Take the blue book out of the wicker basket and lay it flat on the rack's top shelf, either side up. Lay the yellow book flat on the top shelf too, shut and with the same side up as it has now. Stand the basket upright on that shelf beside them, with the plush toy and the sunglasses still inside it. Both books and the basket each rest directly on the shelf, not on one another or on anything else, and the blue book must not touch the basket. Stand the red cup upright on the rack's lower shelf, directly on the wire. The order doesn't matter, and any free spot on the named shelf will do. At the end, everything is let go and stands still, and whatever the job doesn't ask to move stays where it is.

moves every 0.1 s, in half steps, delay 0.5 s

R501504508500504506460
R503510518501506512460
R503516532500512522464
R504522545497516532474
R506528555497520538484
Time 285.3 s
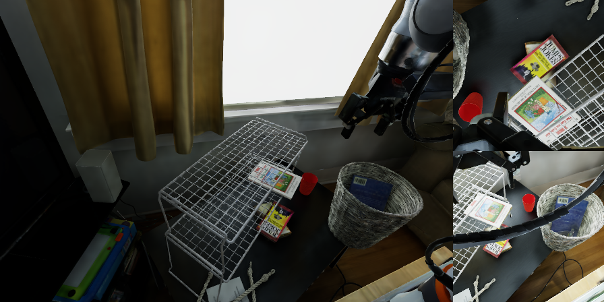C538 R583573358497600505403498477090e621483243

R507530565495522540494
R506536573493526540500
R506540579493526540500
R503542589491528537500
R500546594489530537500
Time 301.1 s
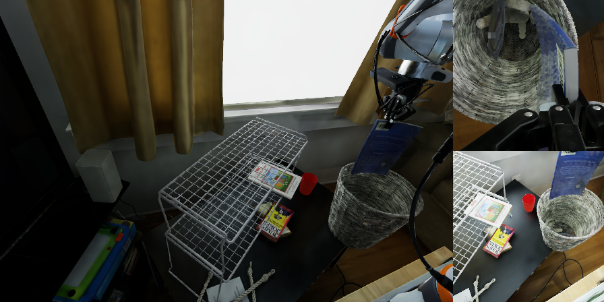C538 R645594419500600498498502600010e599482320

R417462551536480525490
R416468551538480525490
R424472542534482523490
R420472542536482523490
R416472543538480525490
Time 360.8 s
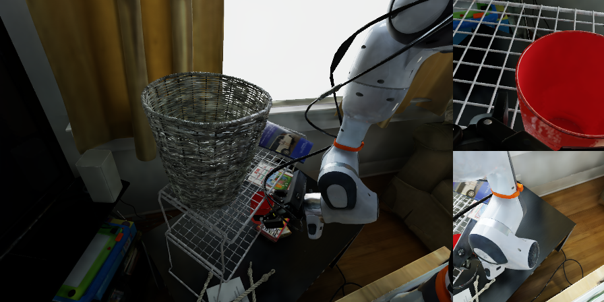C538 R533657372421550536541500591090e587505344

R589490469504494498500
R589490473508490497500
R572490480508490497500
R573494490514486495500
R577500494519482494500
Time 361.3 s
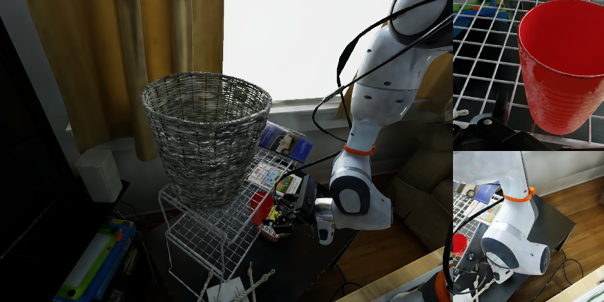C538 R544658367422551537543499590090e590505345

R584508505525478490500
R587518511529476488500
R585530519531472487500
R582540525531470485500
R578548532533468485500
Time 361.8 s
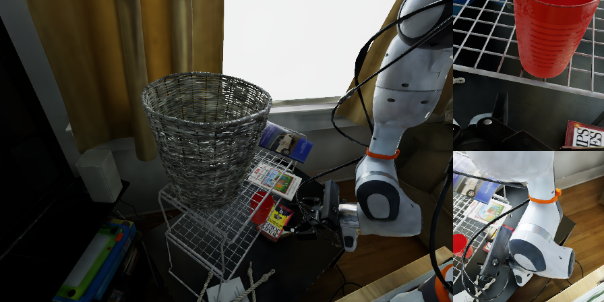C538 R559658364422552536537491592090e597505347

R575554534536466483500
R573560536536466483500
R575564536536464483500
R573566536536464483500
R573568536537464485500
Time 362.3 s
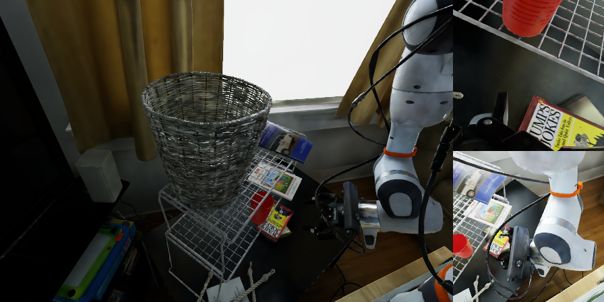C538 R574659368423552536522468592090e602508350

R571570536537464485500e539584539
R571574534537464485500
R567576534537464485500
R565576533539466485500
R559578533539466485500
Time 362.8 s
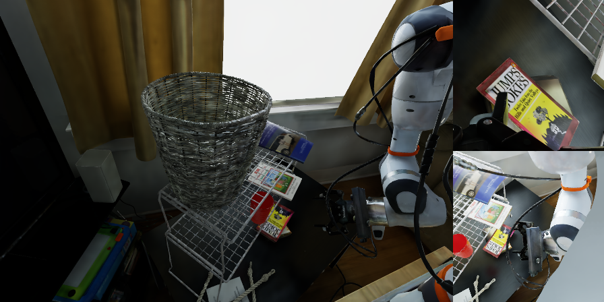C538 R587666377422552535501444583090e606516355

R556580531537464485500
R550584530537464487500
R544584532535464487500
R534588531535466487500
R526590530533468489500
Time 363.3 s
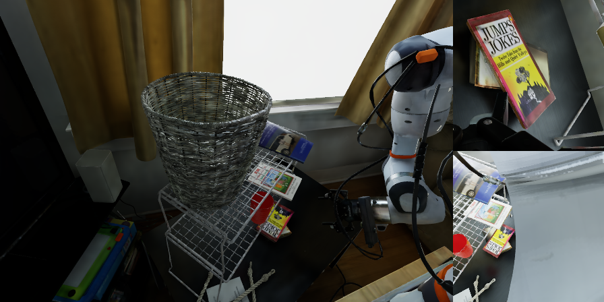C538 R598675385422552536480426564090e611527359

R510592529531470491500
R500588528527474492500
R494578524521478494500
R488568519514484495500
R487560517510490497500e516554501
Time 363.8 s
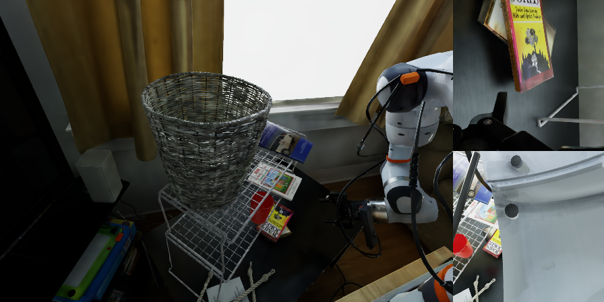C538 R605685393421551535463416539090e613539363

R487554513506492497500e514546501
R489550511504494496500
R495548510504496496500
R497546508502498496500
R500546506502498494500
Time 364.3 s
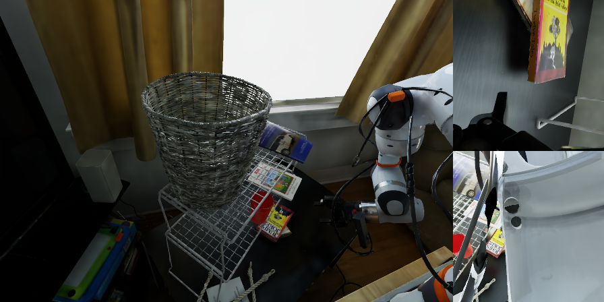C538 R603694398419550532456413523090e614549364

R500546506502498494500
R500544504502498494500
R502540502
R504536500
R506534498
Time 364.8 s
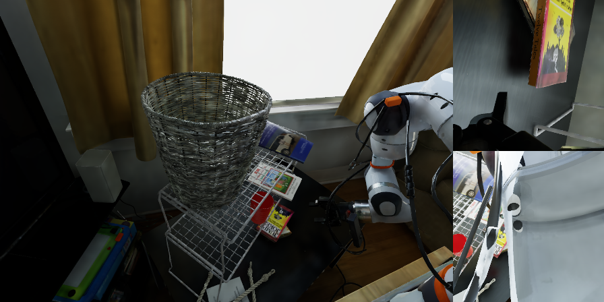C538 R599698400418548531455413519090e613553364

R508532497
R506526497
R504518496
R504510498
hold
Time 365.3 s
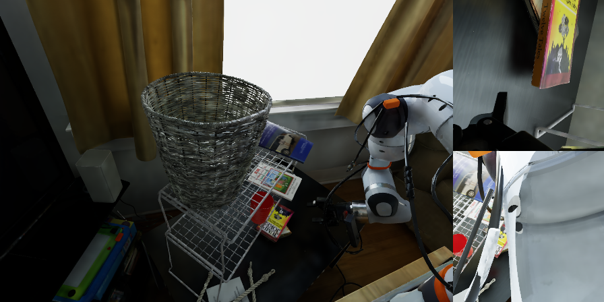C538 R599700401419549531454413517090e613555364

hold
R498496500
R498496498
R498496496
R498496496
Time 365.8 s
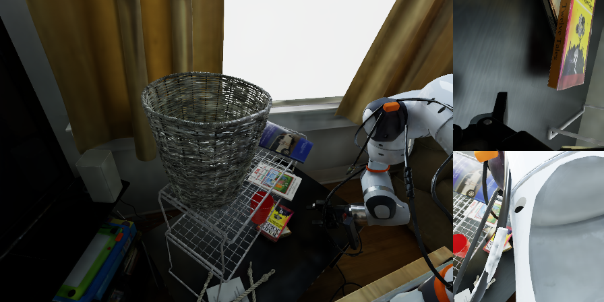C538 R600704401419550531453413517090e615557364

R498496496
R498496496
R498496498
R498496498
R498496498
R482506523498500500460
R464516545498500500460
R457522555498500500460
